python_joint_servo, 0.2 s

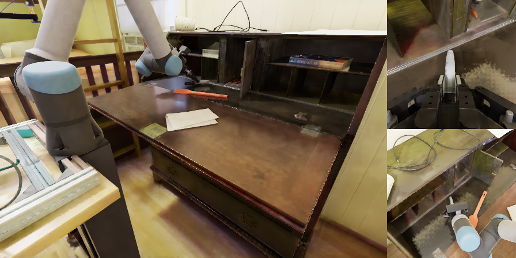R joints -176 -58 121 -193 -112 23, 622 85 26, 63 -33 -71, -46 -89 0, 16. Camera -102 -600 272, 63 61 -48, 69 -72 -1
arm.servo_j([-3.074, -1.017, 2.117, -3.376, -1.946, 0.407])
arm.gripper.move(0.016)

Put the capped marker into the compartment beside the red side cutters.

arm.servo_j([-3.072, -1.076, 2.133, -3.332, -1.947, 0.409])
arm.gripper.move(0.000)
